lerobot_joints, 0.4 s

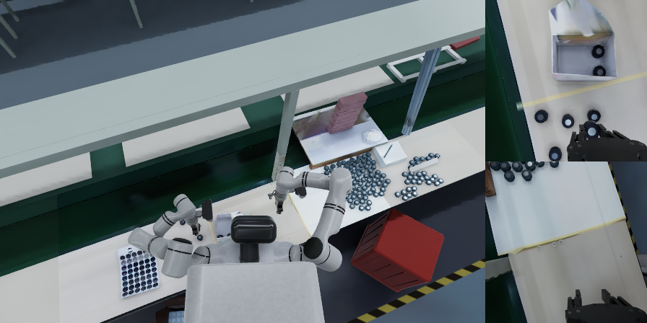R joints 78 68 -153 -96 -84 -70 -26, 296 -144 137, 0 1 -100, -100 -9 0, 42. L joints -19 -89 107 120 126 110 -147, 210 257 82, -1 0 -100, -99 -13 1, 28. Camera -190 3 1409, 51 2 -86, -1 -100 -2
{"right_j1.pos": 77.8, "right_j2.pos": 68.4, "right_j3.pos": -152.9, "right_j4.pos": -96.1, "right_j5.pos": -84.4, "right_j6.pos": -70.4, "right_j7.pos": -25.9, "right_grip.pos": 66, "left_j1.pos": -19.0, "left_j2.pos": -88.6, "left_j3.pos": 106.6, "left_j4.pos": 120.4, "left_j5.pos": 126.0, "left_j6.pos": 109.9, "left_j7.pos": -147.1, "left_grip.pos": 44}

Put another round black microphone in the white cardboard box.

{"right_j1.pos": 77.8, "right_j2.pos": 68.4, "right_j3.pos": -152.9, "right_j4.pos": -96.1, "right_j5.pos": -84.4, "right_j6.pos": -70.4, "right_j7.pos": -25.9, "right_grip.pos": 67, "left_j1.pos": -40.1, "left_j2.pos": -100.6, "left_j3.pos": 115.0, "left_j4.pos": 113.5, "left_j5.pos": 126.6, "left_j6.pos": 114.3, "left_j7.pos": -166.6, "left_grip.pos": 38}
